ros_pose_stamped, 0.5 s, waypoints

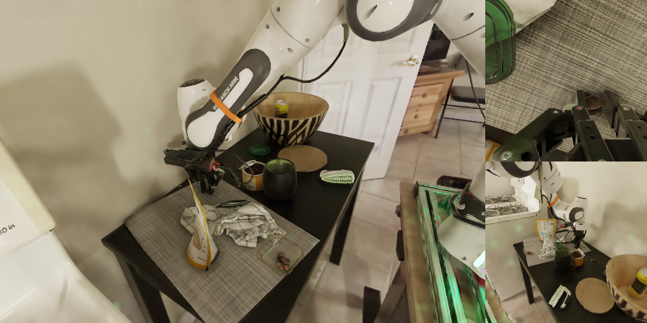R 688 23 15, 0 0 -100, 100 5 0, 25. Camera 282 573 542, 38 -76 -54, -91 -42 -4
pose: {position: {x: 0.6875, y: 0.0229, z: 0.0153}, orientation: {x: 0.689, y: 0.725, z: 0.001, w: 0.002}}
gripper: {position: 0.0245}

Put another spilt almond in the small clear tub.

pose: {position: {x: 0.6555, y: 0.0414, z: 0.0653}, orientation: {x: 0.653, y: 0.758, z: -0.002, w: 0.001}}
gripper: {position: 0.0000}
